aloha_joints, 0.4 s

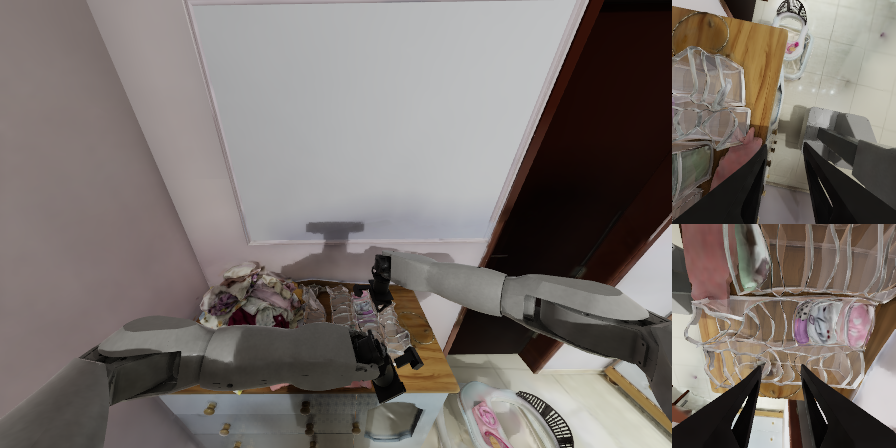R joints -76 -30 96 71 -8 -33 68, 677 -88 160, -2 7 -100, 99 13 -1, 46. L joints 67 35 -99 -113 70 52 -8, 415 -82 155, 10 -42 -90, -98 -22 0, 41. Torso joints -73. Base. Camera 147 65 799, 89 1 -45, 1 -100 -1
[1.174, 0.612, -1.735, -1.973, 1.224, 0.909, -0.141, 0.46, -1.331, -0.518, 1.679, 1.242, -0.139, -0.576, 1.191, 0.52, -0.073, 0.000, 0.000, 0.000]

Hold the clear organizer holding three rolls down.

[1.174, 0.612, -1.735, -1.973, 1.225, 0.909, -0.141, 0.46, -1.331, -0.518, 1.679, 1.242, -0.138, -0.576, 1.191, 0.51, -0.073, 0.019, -0.001, 0.005]
